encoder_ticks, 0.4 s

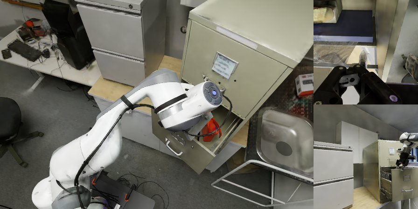R joints 7 5 -50 -74 29 69 -105, 469 -228 422, 15 41 -90, -94 34 -1, 58. Camera 97 -355 1103, 51 24 -83, 42 -91 0
2128,2106,1476,1210,2380,2838,852,58

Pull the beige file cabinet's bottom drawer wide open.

2149,2083,1488,1175,2362,2858,863,58
